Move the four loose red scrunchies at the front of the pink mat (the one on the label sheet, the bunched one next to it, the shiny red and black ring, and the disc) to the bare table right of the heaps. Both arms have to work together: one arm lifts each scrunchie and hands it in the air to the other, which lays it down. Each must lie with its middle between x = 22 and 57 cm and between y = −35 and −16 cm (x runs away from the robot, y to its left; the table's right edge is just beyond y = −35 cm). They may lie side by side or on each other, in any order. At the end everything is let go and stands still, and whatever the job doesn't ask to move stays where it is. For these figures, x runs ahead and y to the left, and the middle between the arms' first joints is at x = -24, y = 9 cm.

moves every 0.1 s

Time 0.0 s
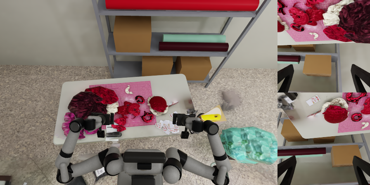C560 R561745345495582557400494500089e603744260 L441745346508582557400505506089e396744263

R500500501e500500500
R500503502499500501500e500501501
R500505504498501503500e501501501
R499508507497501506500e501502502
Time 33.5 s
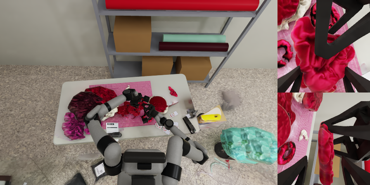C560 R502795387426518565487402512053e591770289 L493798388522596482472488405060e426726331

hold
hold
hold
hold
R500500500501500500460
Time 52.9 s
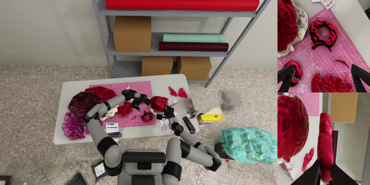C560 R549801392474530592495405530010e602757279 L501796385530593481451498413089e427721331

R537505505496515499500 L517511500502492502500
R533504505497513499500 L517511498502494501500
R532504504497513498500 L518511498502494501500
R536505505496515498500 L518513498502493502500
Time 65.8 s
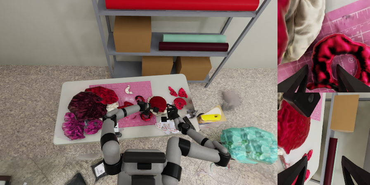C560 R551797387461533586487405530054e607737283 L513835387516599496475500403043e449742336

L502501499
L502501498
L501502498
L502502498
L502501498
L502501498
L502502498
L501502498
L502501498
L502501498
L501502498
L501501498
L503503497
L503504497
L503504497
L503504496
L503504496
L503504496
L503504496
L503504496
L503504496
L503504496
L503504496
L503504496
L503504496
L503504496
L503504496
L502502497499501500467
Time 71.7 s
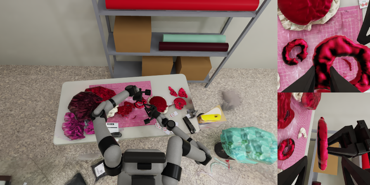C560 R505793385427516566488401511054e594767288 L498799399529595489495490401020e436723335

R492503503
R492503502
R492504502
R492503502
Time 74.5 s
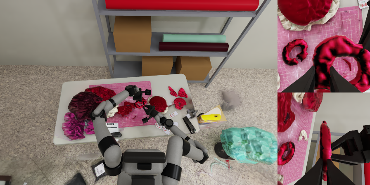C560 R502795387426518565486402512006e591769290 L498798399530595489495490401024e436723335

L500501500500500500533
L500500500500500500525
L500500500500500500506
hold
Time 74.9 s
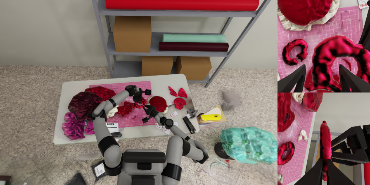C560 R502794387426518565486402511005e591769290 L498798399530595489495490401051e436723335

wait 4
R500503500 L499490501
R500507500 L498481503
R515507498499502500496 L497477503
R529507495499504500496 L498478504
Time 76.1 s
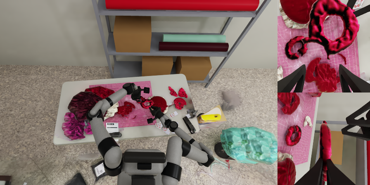C560 R516797387435521573487402516006e597763285 L494789398530595488495490401051e432717333

R533505504497513499496 L477496493
R535503505496515500496 L478496490
R531502505497513499496 L482496492
R531504504497512499496 L480496493
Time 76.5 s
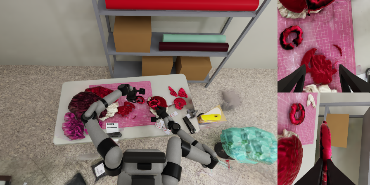C560 R529798389450525583490403523006e600759282 L486788395530595488495489401051e425715329

R534503505497514499496 L480495491
R531502505498513499496 L482495493
R530502505498513499496 L480495494
R534503505497514500496 L481496491
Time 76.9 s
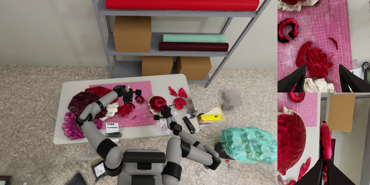C560 R542799391467528590494404528006e602756280 L479786391530595487495488401051e420712325

R530502505497512499496 L482496493
R530502505497513499496 L489498498
R533502506497515499496 L498498500
R530502505497512499496 L502499500
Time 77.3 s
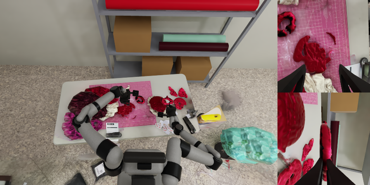C560 R554799394484531594498405532006e603754280 L475786390529595488496489401051e417711322

R529502504497512499496 L502499501
R534503505496515499496 L502499501
R530504504496513499496
R528507506497512499496
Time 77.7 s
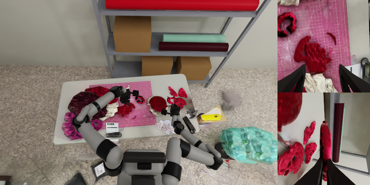C560 R566800395501536593502407536006e603754280 L475786390529595488496489401051e417711322

R533510509497513499496
R533510510497513500496
R526514513498511500496
R523521516498510500496
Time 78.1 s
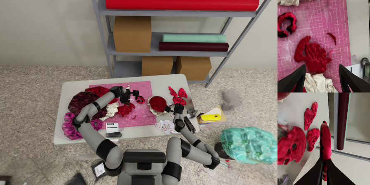C560 R578805399516538591507408538006e601759282 L475786390529595489495489401051e417711322

R521524516498509500496e486519512
R512518510499505500496
R507513509500503500496
R504514507
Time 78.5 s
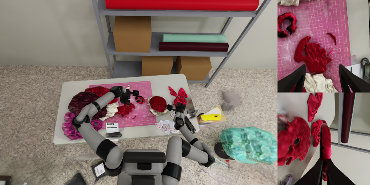C560 R584812402523540589510408539006e597764285 L475786390529595489495489401051e417711322

R502518505500501500496
R500515503
R500510504500501500496
R499506504
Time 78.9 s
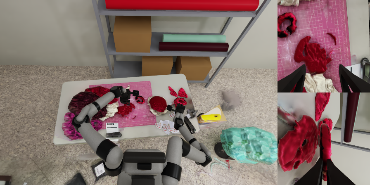C560 R585819404525541588511409540006e594768286 L475786390529595489495489401051e417711322

R499505503
R500506502
R500507502
R500506502
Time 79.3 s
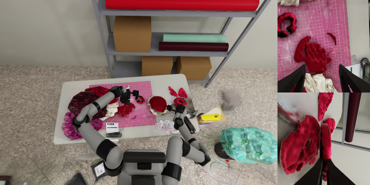C560 R586821404526542587511409540006e593769287 L475786390529595489495489401051e417711322

R499504502501500500496
R498502502
R498500502
R498499501
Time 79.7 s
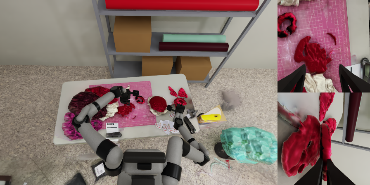C560 R586822405526542587511409540006e592770287 L475786390529595489495489401051e417711322

hold
hold
hold
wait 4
R500500500500500500540
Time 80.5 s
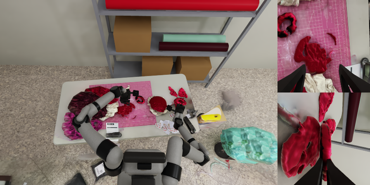C560 R586822405526541588511409540009e592770287 L475786390529595489495489401051e417711322

R500500500500500500540
R500500500500500500540
R500500500500500500521
R500501498493500502508
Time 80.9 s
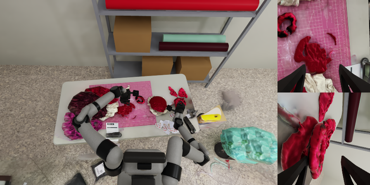C560 R586822405525542587511409540053e592769287 L475786390529595489495489401051e417711322

R499502497486500504500
R500501495482501505500
R503498494482501504500
R500500486487501503500
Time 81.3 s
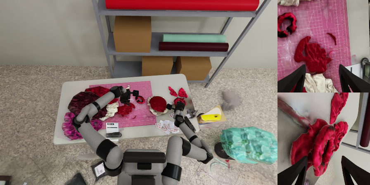C560 R584823404521559578516420557053e595764289 L475786390529595489495489401051e417711322

R498500479493501501500
R495493475496501500500
R493487473497501500500
R492472480
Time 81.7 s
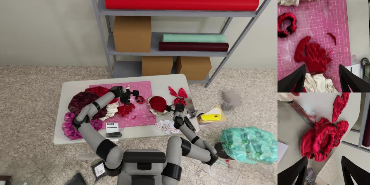C560 R580817396521563575517422561053e600757287 L475786390529595489495489401051e417711322

R494464486
R499476492
R503492496
R504502497
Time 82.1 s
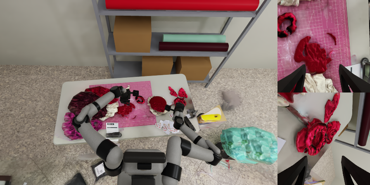C560 R578808394520562576516422560053e603752286 L475786390529595489495489401051e417711322

R503503497
R503503497
R503503497
R502502498
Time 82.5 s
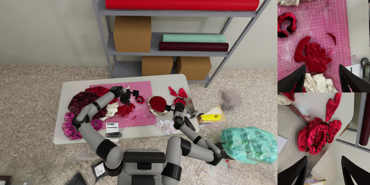C560 R578809393521563575517423561053e603751286 L475786390529595489495489401051e417711322

R502501499
hold
hold
hold
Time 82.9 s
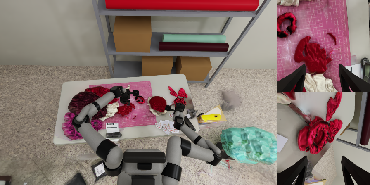C560 R579809393521564574517423561053e603751286 L475786390529595489495489401051e417711322

hold
hold
hold
hold
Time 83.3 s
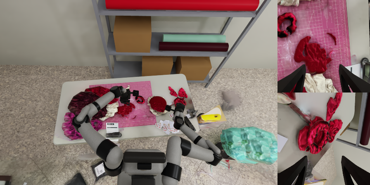C560 R579809393521564574517423561053e603751286 L475786390529595489495489401051e417711322

hold
hold
hold
hold
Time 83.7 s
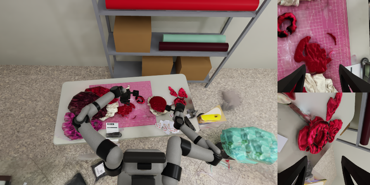C560 R579809393521564574517423561053e603751286 L475786390529595489495489401051e417711322

done
